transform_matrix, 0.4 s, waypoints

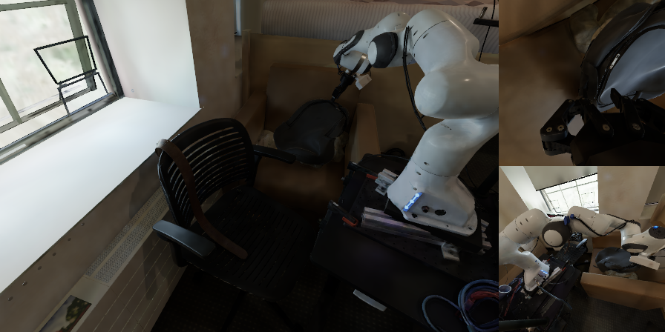R 467 -688 5, 32 -7 -95, 13 99 -3, 50. Camera 124 689 588, 43 -64 -64, -82 -57 1
matrix: -0.939 0.132 0.318 0.467 0.114 0.991 -0.075 -0.688 -0.325 -0.034 -0.945 0.005; gripper: 0.050

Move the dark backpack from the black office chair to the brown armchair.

matrix: -0.937 0.133 0.322 0.448 0.125 0.991 -0.045 -0.666 -0.325 -0.002 -0.946 0.084
